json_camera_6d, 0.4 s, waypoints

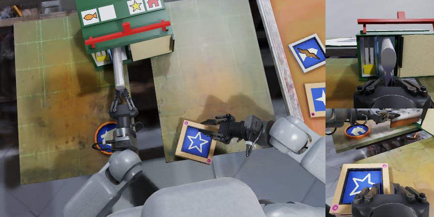R 132 63 1130, -68 -1 73, 26 -94 23, 29. L -138 -77 1138, -12 -89 45, 99 -12 3, 14. Camera 1153, 0 -24 -97
{"right": {"position": [0.132, 0.063, 1.130], "rotation": [-0.682, -0.353, -0.641, 0.264, -0.936, 0.235], "gripper": 0.029}, "left": {"position": [-0.138, -0.077, 1.138], "rotation": [-0.031, -0.449, -0.893, 0.993, -0.119, 0.026], "gripper": 0.014}}

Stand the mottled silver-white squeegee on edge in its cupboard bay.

{"right": {"position": [0.132, 0.063, 1.130], "rotation": [-0.682, -0.353, -0.641, 0.264, -0.935, 0.235], "gripper": 0.030}, "left": {"position": [-0.152, -0.165, 1.160], "rotation": [-0.047, -0.444, -0.895, 0.979, -0.197, 0.047], "gripper": 0.000}}
